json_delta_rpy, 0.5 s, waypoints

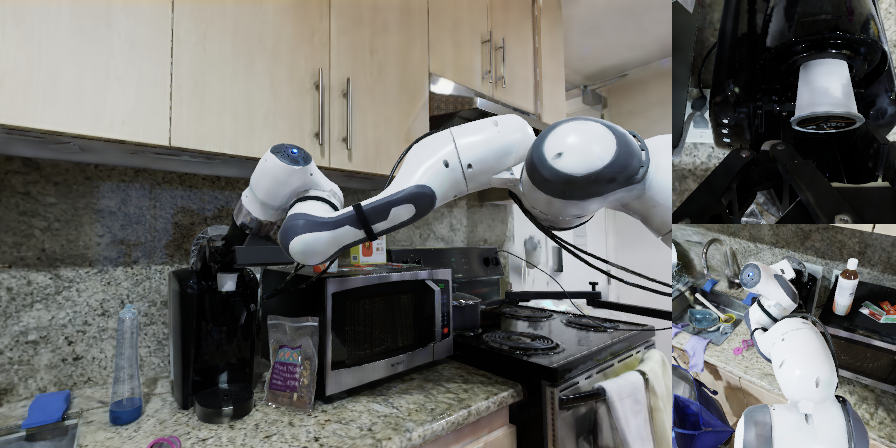R 901 -28 313, 73 -30 -61, 39 92 1, 50. Camera 316 536 375, 48 -88 5, -88 -48 0

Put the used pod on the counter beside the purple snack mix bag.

{"arm": {"position": {"x": -115.8, "y": 43.1, "z": 1.8}, "rotation": {"roll": -0.3, "pitch": 0.9, "yaw": -1.7}, "grip": 0.11}}
